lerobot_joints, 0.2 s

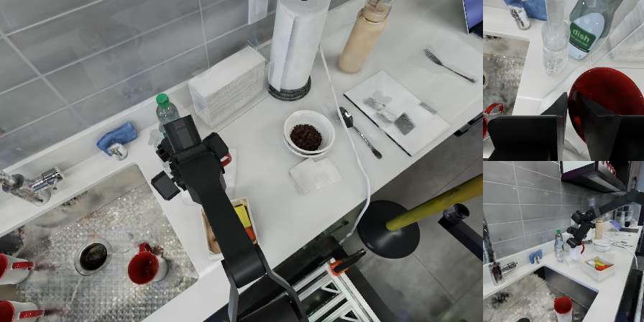R joints -6 106 82 -34 -4 -15, 469 -34 132, 55 2 -84, 16 -98 8, 9. Camera 149 0 750, 37 -23 -90, -52 -85 0
{"j1.pos": -5.7, "j2.pos": 105.6, "j3.pos": 82.5, "j4.pos": -33.8, "j5.pos": -4.5, "j6.pos": -15.2, "grip.pos": 10}

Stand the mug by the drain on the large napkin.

{"j1.pos": -5.9, "j2.pos": 105.6, "j3.pos": 79.7, "j4.pos": -30.9, "j5.pos": -4.4, "j6.pos": -15.2, "grip.pos": 0}
